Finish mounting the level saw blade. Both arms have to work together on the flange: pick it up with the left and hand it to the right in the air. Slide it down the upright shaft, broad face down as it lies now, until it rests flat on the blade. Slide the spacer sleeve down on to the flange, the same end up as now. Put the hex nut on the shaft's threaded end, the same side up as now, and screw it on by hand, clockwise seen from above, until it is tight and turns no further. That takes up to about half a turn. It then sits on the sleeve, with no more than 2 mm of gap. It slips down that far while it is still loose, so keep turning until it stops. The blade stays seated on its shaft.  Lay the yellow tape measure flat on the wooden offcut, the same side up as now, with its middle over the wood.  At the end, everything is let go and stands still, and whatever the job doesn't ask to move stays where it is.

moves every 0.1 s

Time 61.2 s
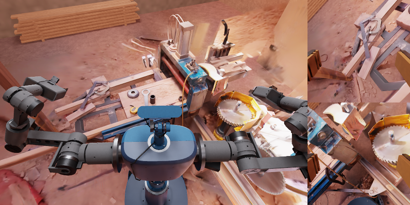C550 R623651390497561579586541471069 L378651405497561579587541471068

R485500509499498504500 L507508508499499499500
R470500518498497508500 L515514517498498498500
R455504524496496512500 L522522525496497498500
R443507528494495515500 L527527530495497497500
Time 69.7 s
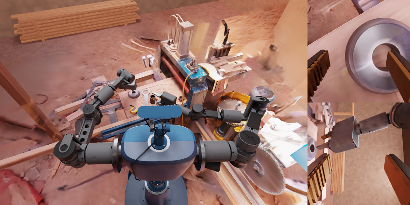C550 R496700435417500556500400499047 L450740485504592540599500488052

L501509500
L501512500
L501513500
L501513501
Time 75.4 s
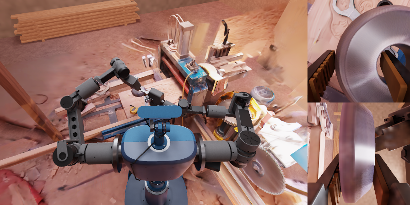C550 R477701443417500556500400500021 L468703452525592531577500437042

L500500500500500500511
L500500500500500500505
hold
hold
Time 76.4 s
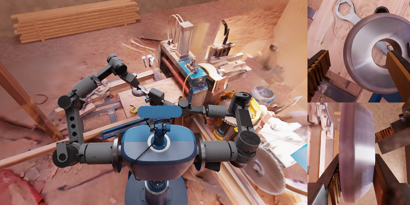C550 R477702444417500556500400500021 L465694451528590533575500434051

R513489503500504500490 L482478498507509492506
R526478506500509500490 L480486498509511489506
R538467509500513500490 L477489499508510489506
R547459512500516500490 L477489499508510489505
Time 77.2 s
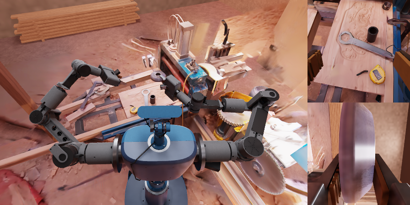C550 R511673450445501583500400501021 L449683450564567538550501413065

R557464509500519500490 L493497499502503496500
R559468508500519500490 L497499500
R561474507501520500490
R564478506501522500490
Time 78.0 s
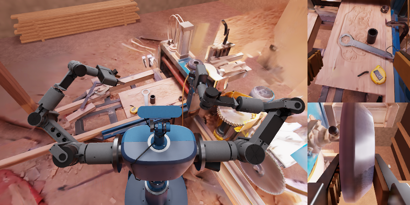C550 R566657454506502600499400502021 L447682450566564538549500413065

R567499499500522500490
R566502497501522500490
R566507495500523500490
R566510494500522500490
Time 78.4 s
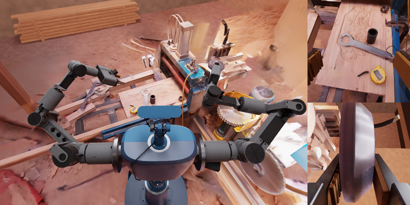C550 R595659453539501592500400501021 L447682450566564538549500413065

R564515492500521500490
R563519490500522500490
R561522488500521500490
R559526487500520500490
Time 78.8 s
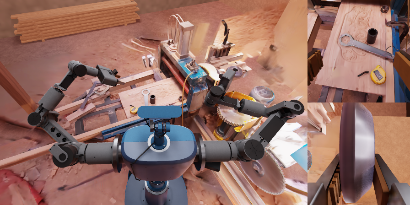C550 R622667448567501575500400501021 L447682450566564538549500413065

R554532488500518500490
R550537488500517500490
R540544490499513500490
R531549492499510500490
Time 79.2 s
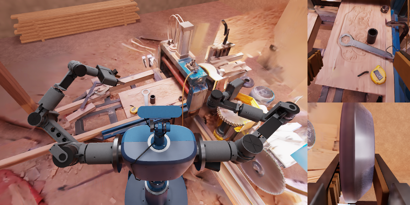C550 R641684444582501558500400501021 L447682450566564538549500413065

R520552495500507500490
R512554496499504499490
R508555497
R506554498499502500490
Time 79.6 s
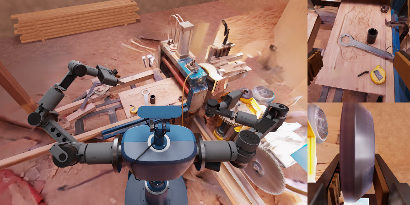C550 R647707442585501553500400501021 L447682450566564538549500413065

R504545498
R502535499
R501518500
R500504499
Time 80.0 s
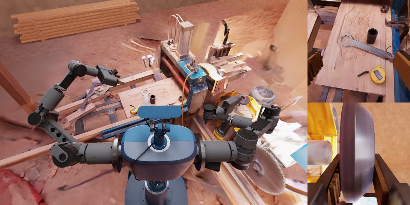C550 R648719442585501552500400502021 L447682450566564538549500413065

hold
hold
R498503499
R496506498
R496509499
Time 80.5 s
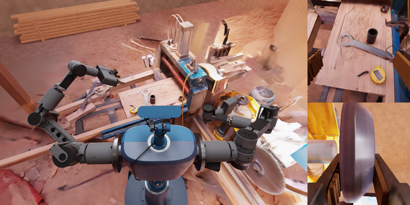C550 R647721441585501552500400502021 L447682450566564538549500413065

R497511499
R499512499
R500512499
R500515500
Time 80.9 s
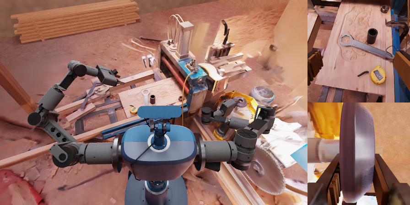C550 R646726441585501552500400502021 L447682450566564538549500413065

R500518500
R500515500
R500512500
R500506500500500500514
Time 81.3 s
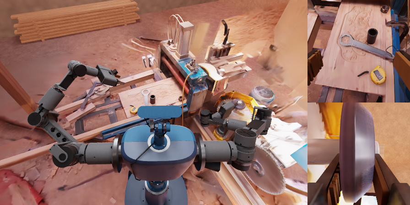C550 R646732441585501552500400502025 L447682450566564538549500413065

R500502499500500500513
hold
hold
hold
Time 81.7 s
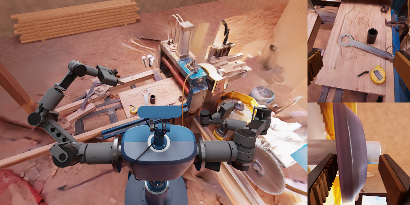C550 R646733441585501552501400501036 L447682450566564538549500413065

hold
R500503500498500503500
R499506500496500506500
R497508500494500510500
R498511500493500512500
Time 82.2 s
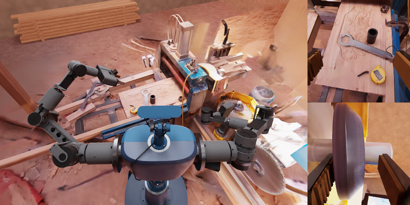C550 R645736441584514552512401509035 L447682450566564538549500413065

R498512500493500513500
R498512499492500513500
R498512499492500513500
R498513499493501513500
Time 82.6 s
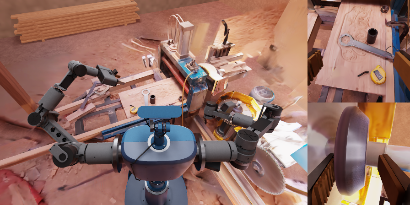C550 R644741441579537548531407520035 L447682450566564538549500413065

R494512496494501511500
R490510494495500509500
R490505493498500504500
R490501494
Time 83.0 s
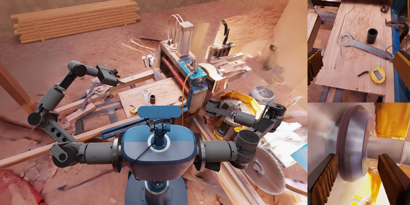C550 R641744438576546545539411524035 L447682450566564538549500413065

R494501497
R498501499
hold
hold
hold
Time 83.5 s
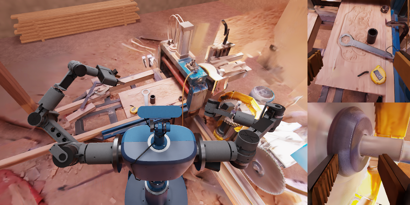C550 R640744438576546546539411524035 L447682450566564538549500413065

R497489498499500502511
R495476497498500503511
R485465493502502516511
R477459489506506528509
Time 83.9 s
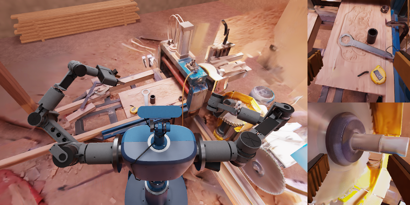C550 R635733435568558544555419522053 L447682450566564538549500413065

R474461488508508534506
R473466488510508538505
R468467488510507539506
R462466487509507539505
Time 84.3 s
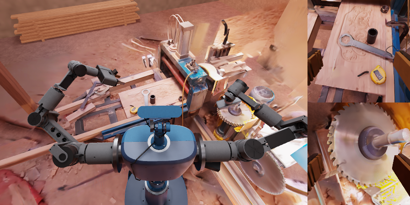C550 R621718430532582548592461505062 L447682450566564538549500413065

R452469488507503533500
R444474489506499527500
R439481491504495518500
R438486493502493511500
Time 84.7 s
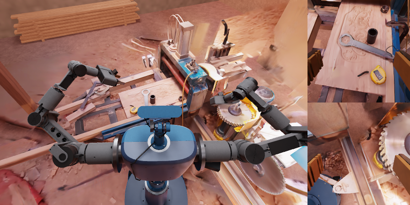C550 R597708425500584554600496505063 L447682450566564538549500413065

R436491494500490505500
R436494495500488501500
R435495495500488500500
R435495495500488500500
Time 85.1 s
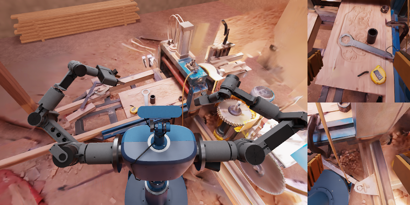C550 R569705423489584553598499522063 L447682450566564538549500413065

R434497496500488500500
R434498498500489500500
R436501504500490499500
R437505510500490499500
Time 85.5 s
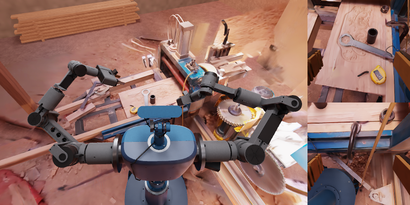C550 R541704424480584551593499537063 L447682450566564538549500413065

R440510519500492500500
R444514527499494500500
R451519535499496500500
R457523540
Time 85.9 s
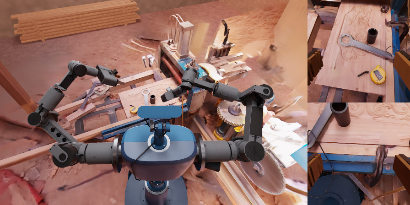C550 R518710439476584549590500543063 L447682450566564538549500413065

R461525543
R463526545
R466528542
R467530538
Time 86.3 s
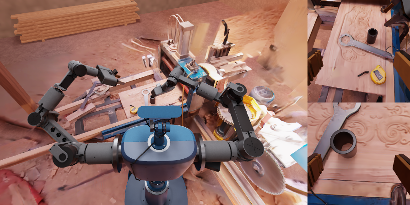C550 R503721459476584549590500544063 L447682450566564538549500413065

R476529522
R485527506
R493514501
R498503500
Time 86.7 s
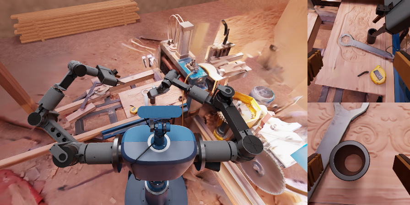C550 R498730462476584548590500544063 L447682450566564538549500413065

hold
hold
hold
R496504501
R492509503
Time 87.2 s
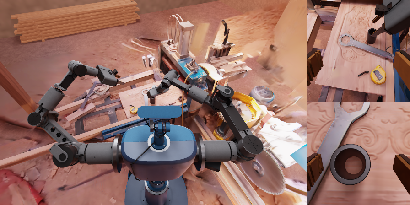C550 R497731463476584549590500544063 L447682450566564538549500413065

R493514502
R495518500
R498516500
R500512500
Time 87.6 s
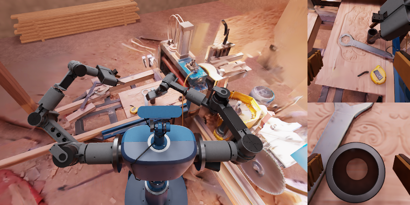C550 R495737464476584549590500544063 L447682450566564538549500413065

R500506500500499500460
R500502500500499500460
R500501500500500500460
R500500500500500500460
